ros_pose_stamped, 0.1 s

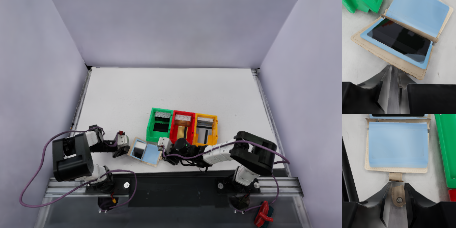R 139 41 26, 22 78 -58, 96 -27 0, 19. L 176 224 27, 18 -85 -50, -98 -22 1, 9. Camera -169 17 957, 52 -1 -86, 0 -100 1
right_pose: {position: {x: 0.1390, y: 0.0411, z: 0.0260}, orientation: {x: -0.708, y: -0.538, z: -0.363, w: 0.277}}
right_gripper: {position: 0.0194}
left_pose: {position: {x: 0.1761, y: 0.2239, z: 0.0268}, orientation: {x: 0.679, y: -0.539, z: 0.385, w: 0.317}}
left_gripper: {position: 0.0093}

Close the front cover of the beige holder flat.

right_pose: {position: {x: 0.1363, y: 0.0374, z: 0.0221}, orientation: {x: -0.710, y: -0.541, z: -0.355, w: 0.276}}
right_gripper: {position: 0.0085}
left_pose: {position: {x: 0.1789, y: 0.2257, z: 0.0266}, orientation: {x: 0.680, y: -0.540, z: 0.388, w: 0.309}}
left_gripper: {position: 0.0090}
